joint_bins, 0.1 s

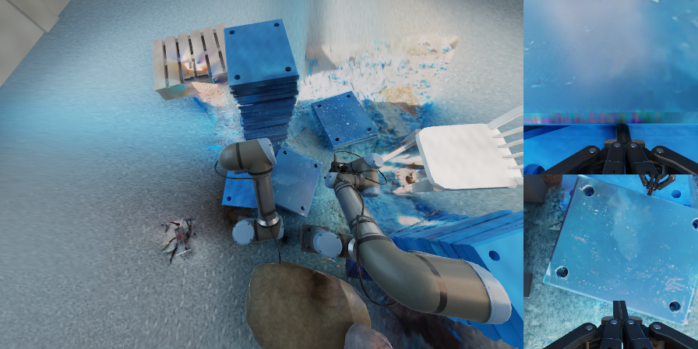R joints -90 -88 -132 -52 111 -93, 377 -251 386, -2 37 -93, 100 4 0, 1. L joints -75 -137 -119 -23 74 122, 500 130 108, -9 -33 -94, -96 27 0, 0. Camera 75 74 1317, 29 9 -95, 12 -99 -6

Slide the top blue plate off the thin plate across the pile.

128 128 128 128 128 128 0 128 128 128 128 128 128 1
